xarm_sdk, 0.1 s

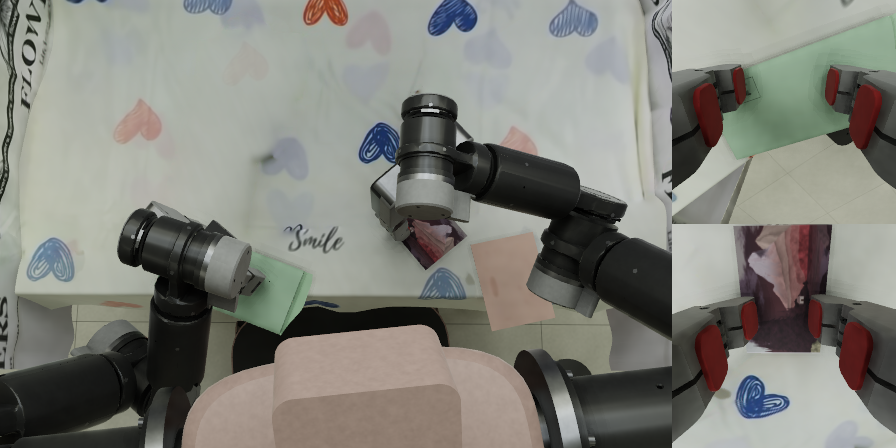R 310 -137 12, -7 -6 -100, -54 84 -1, 57. L 269 165 22, 9 -9 -99, -75 -67 -1, 90. Camera 81 16 1173, 19 -2 -98, -11 -99 0
right.set_servo_cartesian([310.3, -137.2, 12.3, -179.5, -5.3, -147.3])
right.set_gripper_position(457)
left.set_servo_cartesian([269.4, 164.5, 21.6, -179.6, -7.0, -48.3])
left.set_gripper_position(719)

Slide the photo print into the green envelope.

right.set_servo_cartesian([295.8, -134.2, 12.2, -179.5, -5.4, -148.2])
right.set_gripper_position(462)
left.set_gripper_position(716)
